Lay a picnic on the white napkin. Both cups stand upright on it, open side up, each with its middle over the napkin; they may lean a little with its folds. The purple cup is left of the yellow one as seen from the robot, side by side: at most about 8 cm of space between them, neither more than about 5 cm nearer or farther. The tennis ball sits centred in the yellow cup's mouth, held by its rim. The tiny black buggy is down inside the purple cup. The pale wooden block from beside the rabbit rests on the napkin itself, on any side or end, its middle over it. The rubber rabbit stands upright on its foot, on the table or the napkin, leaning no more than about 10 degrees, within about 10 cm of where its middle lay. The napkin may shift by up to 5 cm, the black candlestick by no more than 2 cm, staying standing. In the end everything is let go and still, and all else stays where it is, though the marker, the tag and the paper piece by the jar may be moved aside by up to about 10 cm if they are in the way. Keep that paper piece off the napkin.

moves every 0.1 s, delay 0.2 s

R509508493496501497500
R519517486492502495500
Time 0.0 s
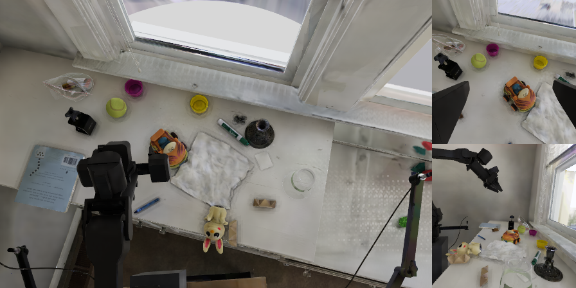C573 R447696307495563577600499507087

R533528476487504491490
R540534470484505489490
R544538465482505491489
R546539464481505493500
R545539464481503496488
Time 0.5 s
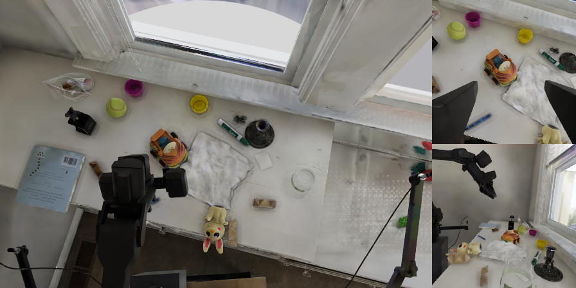C573 R463710295509579561599487503075

R544539465482502498500
R544540465483502501487
R544539465483502503500
R544538465484502506487
R544538465485501507500
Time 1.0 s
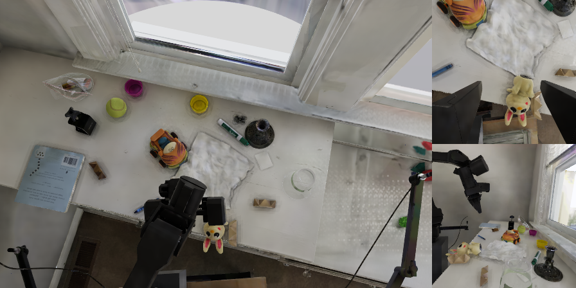C573 R485729277511594533599487503047

R543537466489501509488
R542537467491501511500
R533528474494501509491
R525520481495500506500
R512510491498500503500
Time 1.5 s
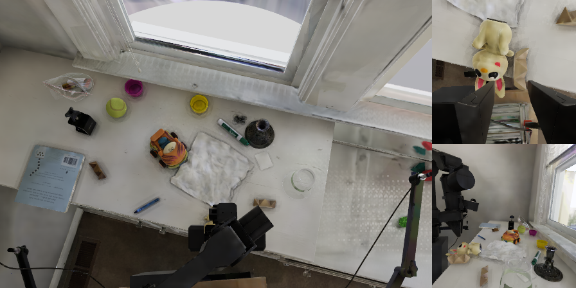C573 R505747260496599515600504502042

R504503497500500501505
hold
hold
R502513505500501500500
R502526509500503500500
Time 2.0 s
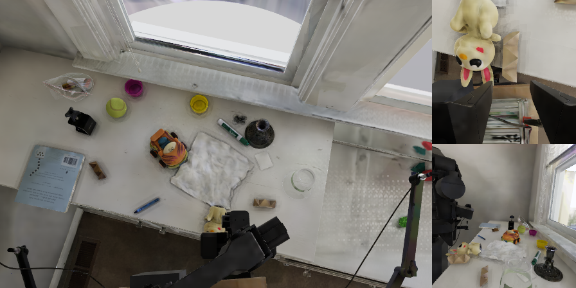C573 R508749258493599514600507502038

R501533510500504500500
R501533508500504499500
R500528506
R500523504
R500511503501500500469
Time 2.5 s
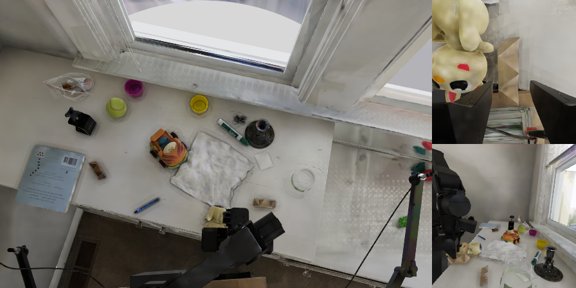C573 R509763261494599514600506497038

R500504500500500500469
R501500500500500500484
R500500500500500500490
R500500500500500500490
R500500500500500500490
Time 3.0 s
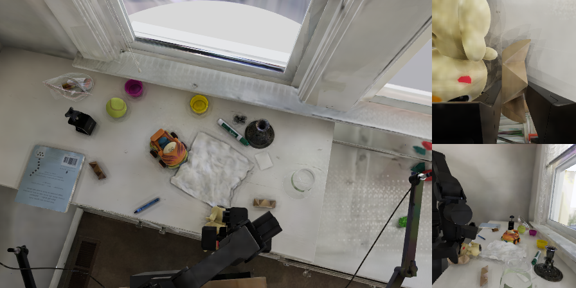C573 R508766262494599514600507496018

R501489498
R501477497
R500463501
R498457505500498500490
R494458526500497500490
R489464544500496500490
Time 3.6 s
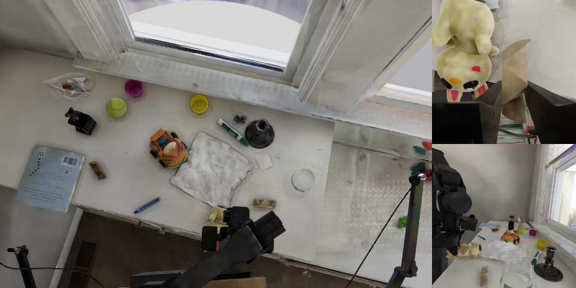C573 R509754262494599514600507497018

R485476558501497500490
R485486561501497500490
R485494563500497500490
R485497564500497500490
R485504564501497500490
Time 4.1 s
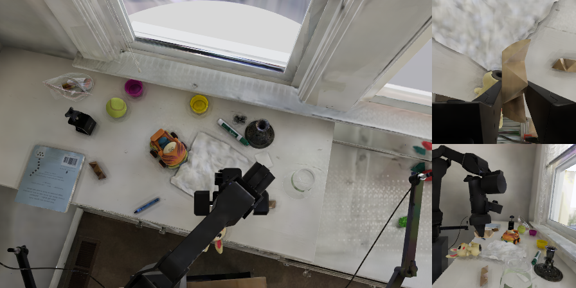C573 R503743289493599514600506504018

R485509563501496501490
R487521556500497500490
R489531550500497500490
R494537531
R497536517500498500490
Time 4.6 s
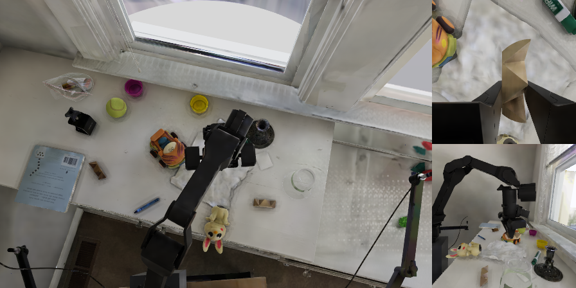C573 R496752318492599513599507509018

R499528506
R500521502
R500510500
R501504500
hold
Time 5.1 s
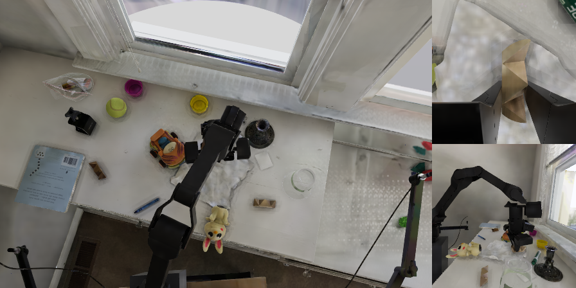C573 R495765322492599513599506511018

hold
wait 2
R500500500500500500524
R500500500500500500524
R499500500500500500519
hold
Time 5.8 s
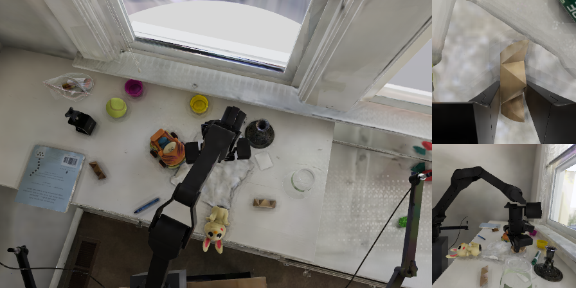C573 R496765322492599512599507511044

hold
hold
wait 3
R500488500501500500500
R501476500
R494468514509505496507
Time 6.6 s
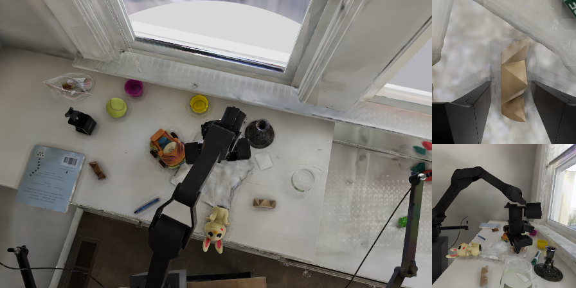C573 R495764322492599513599507511040

R487467526516510494507
R478478541521513494520
R475486550522513496515
R474492552522512499522
R475491550523512501511
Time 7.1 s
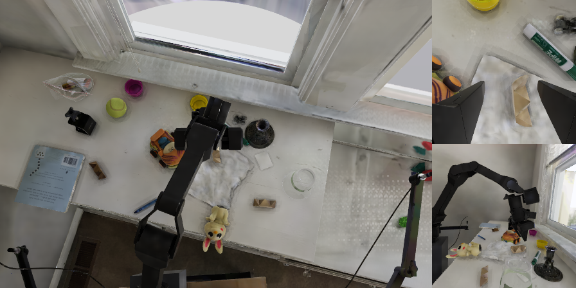C573 R489752337504593538600497496067

R481493538518509501515
R485495528513506501500
R493497514507502501505
R498500504
R501502500
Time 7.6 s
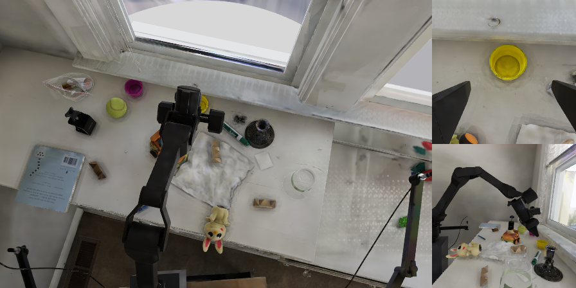C573 R480749354511579560598500481085

hold
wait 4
R502509509
R503520518
R504527522
R504527522
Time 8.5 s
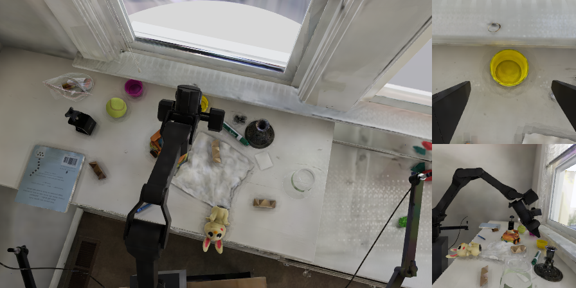C573 R481753358511579560598501481085

R503521518
R503517514
R502509507500500500460
R501503502501501500460
R500500500500501500468
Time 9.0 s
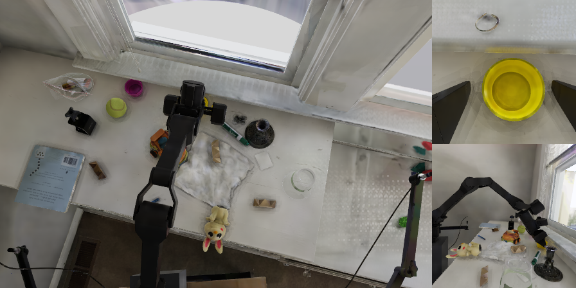C573 R482764365511579560598501482070

R500500500500500500486
R500500500500500500487
R500501500500500500487
hold
hold
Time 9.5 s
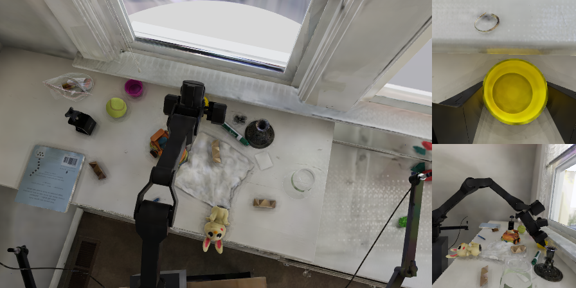C573 R482763365511579561598501482052

R498493490
R496486481
R499478469500503500490
R502472462500507500490
R516473454500509500490
R528476448499510500490
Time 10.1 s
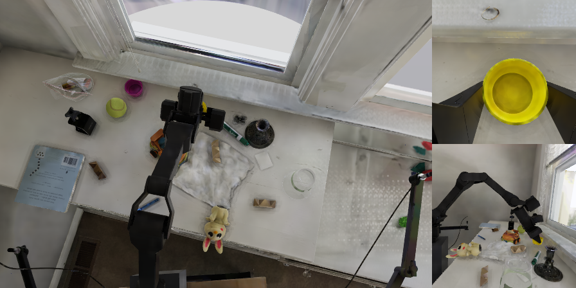C573 R482755355513579560597501478052

R538487444499511500490
R538495443500510500490
R538500442500510500490
R538501442500510500490
R534507447500510500490
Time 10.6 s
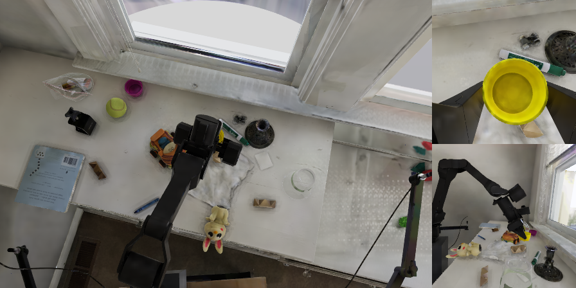C573 R498748327524579556592501460052

R533512451500509500490
R518522472500507500490
R507529491500505500490
R500526501
R500520500
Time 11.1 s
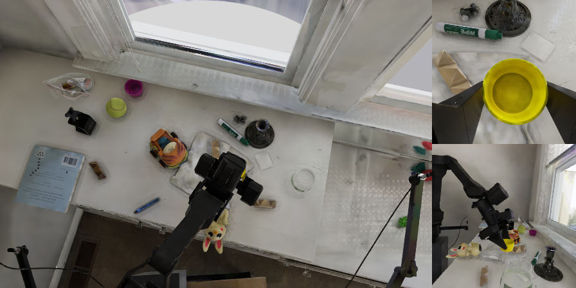C573 R510755309531579553585501448052

R500509500
R500504500
hold
hold
R500500500500500500519
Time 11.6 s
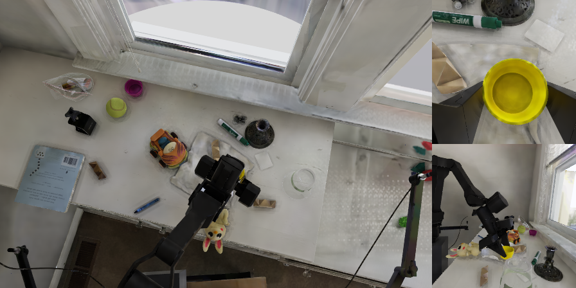C573 R510760309532579553585501447052

R499501499500500500519
R499501499500500500515
hold
hold
hold
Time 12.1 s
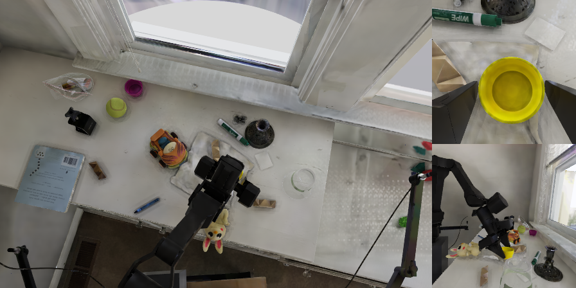C573 R510761309532579552585501447069

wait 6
R500485500499498500500
R500471500499497500500
R483464508499488499500
R466464516499480498500
R449474523498475497500
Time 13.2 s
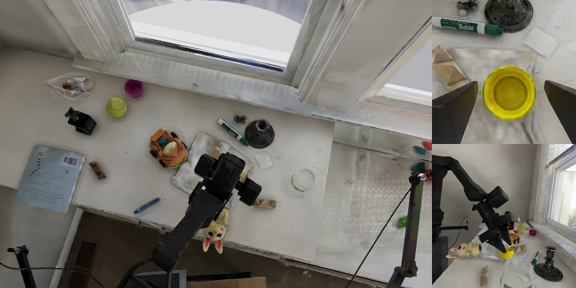C573 R509752310529579553588500452069

R442482526498475497500
R438491529499474497507
R438494530499474497507
R438497529500474497506
R438498528500474497500
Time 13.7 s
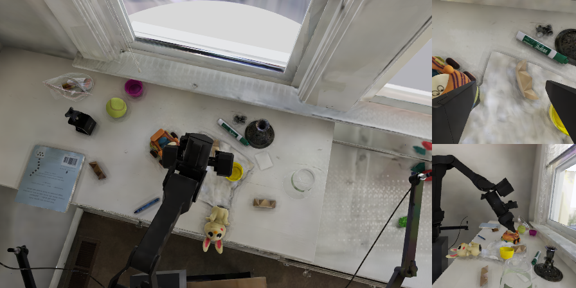C573 R480743323507580560600495495078

R438499529500474497500
R437499529501474497500
R437500529501474497505
R437502528501475498505
R440503527502476498506
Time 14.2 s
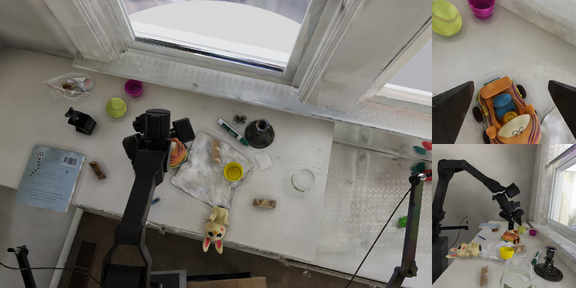C573 R449743338483580558591491539079

R441504527503475498500
R454505521502480498500
R467504516501486498500
R484503508500494499500
R495501502
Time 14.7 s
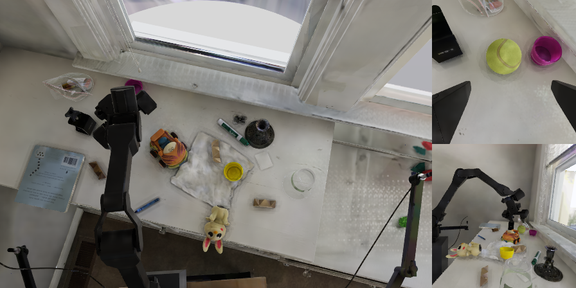C573 R425746350465579551571487569084

hold
hold
hold
hold
hold
